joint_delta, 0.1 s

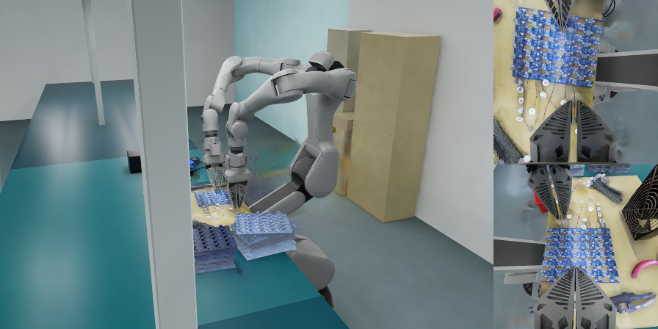R joints 15 -51 -128 -108 56 -28 28, 460 -82 19, 4 42 -91, 100 -8 0, 0. L joints -19 28 124 -108 -71 58 -19, 425 99 16, 0 0 -100, -100 -5 0, 12. Camera 961 1687 809, -32 -88 -34, -94 34 0

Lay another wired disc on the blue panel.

L494502499493498503498501
